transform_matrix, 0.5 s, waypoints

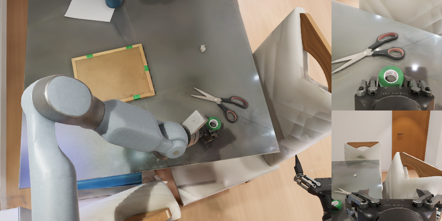R 420 -341 201, 93 24 -28, 24 -97 -1, 103. L 520 -63 13, 51 -43 -75, -64 -76 -1, 54. Camera 105 21 1110, 36 8 -93, 21 -98 0
right matrix: 0.269 0.244 0.932 0.420 0.058 -0.970 0.238 -0.341 0.961 -0.010 -0.275 0.201; gripper: 0.103
left matrix: 0.568 -0.645 0.512 0.520 -0.483 -0.764 -0.427 -0.063 0.666 -0.005 -0.746 0.013; gripper: 0.054

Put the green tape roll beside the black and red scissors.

left matrix: 0.564 -0.647 0.513 0.520 -0.477 -0.762 -0.438 -0.063 0.675 0.002 -0.738 0.012; gripper: 0.074
